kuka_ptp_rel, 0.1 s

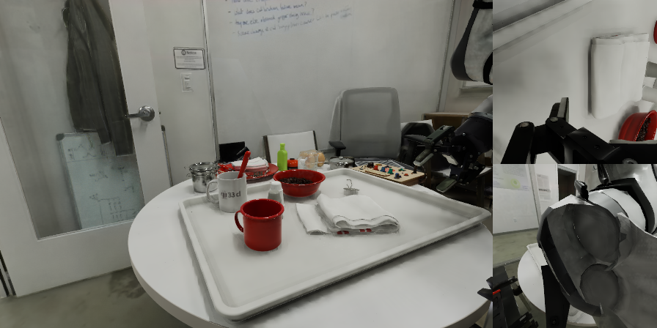R joints -8 21 -31 -140 68 117 -66, 398 -137 108, 32 65 -69, 32 61 73, 84. Camera 136 480 301, 85 -46 -25, -48 -87 -5

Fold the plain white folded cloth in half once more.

PTP_REL {A1 -0.36, A2 0.71, A3 0.36, A4 0.28, A5 0.85, A6 -0.49, A7 -0.52}
